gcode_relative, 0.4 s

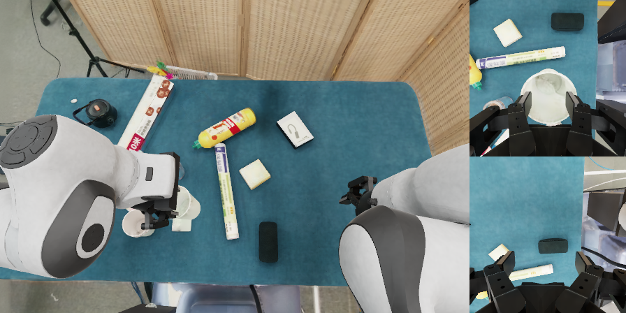R 331 -252 308, 0 12 -99, -100 1 0, 76. L 351 108 290, 4 -25 -97, -100 -8 -2, 44. Camera 232 -36 865, 37 3 -93, 8 -100 0

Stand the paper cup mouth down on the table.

T1 G91 G1 X56.9 Y4.4 Z-25.0 A40.3 B0.5 C2.4 S76.0
T2 G91 G1 X29.8 Y-98.4 Z8.1 A-10.0 B-0.8 C0.0 S44.8
